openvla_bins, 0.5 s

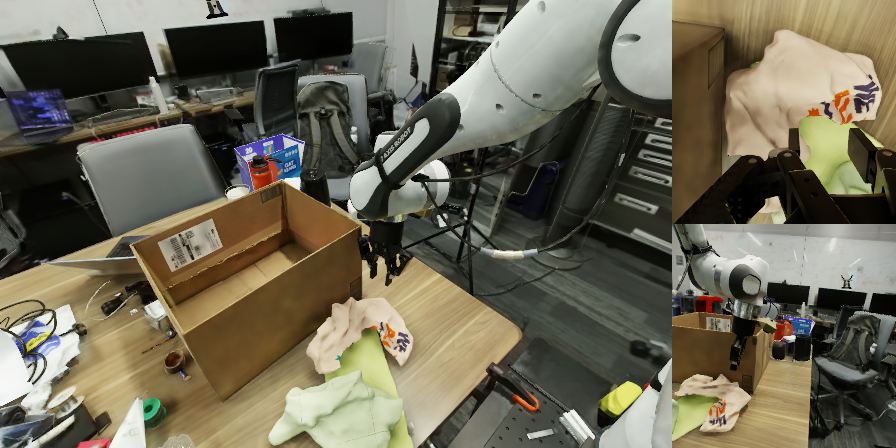R 109 128 792, -3 88 47, 76 32 -56, 37. Camera 761, -6 -80 -59

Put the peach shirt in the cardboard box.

128 133 132 128 127 126 110
